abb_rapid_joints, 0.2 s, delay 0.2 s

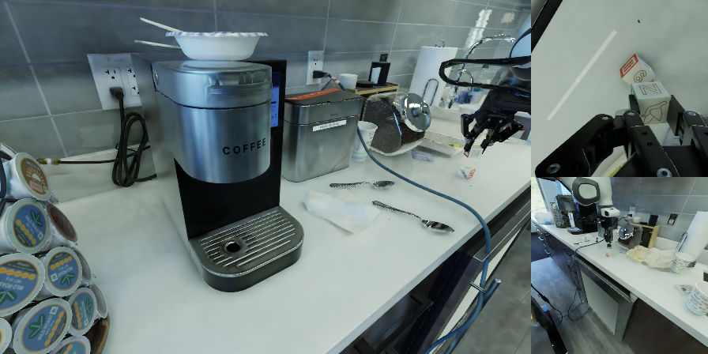R joints -15 16 -9 -115 3 140 25, 585 -257 92, 13 -8 -99, 77 63 5, 31. Camera 347 617 367, 73 -48 -49, -55 -84 1
MoveAbsJ [-15.1,16.1,-8.8,-114.6,2.7,139.6,25.1], vmax, fine, tool0;
g_MoveTo 31.2;

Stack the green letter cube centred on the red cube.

MoveAbsJ [-15.0,16.3,-9.1,-114.7,2.6,139.7,25.2], vmax, fine, tool0;
g_MoveTo 0.1;
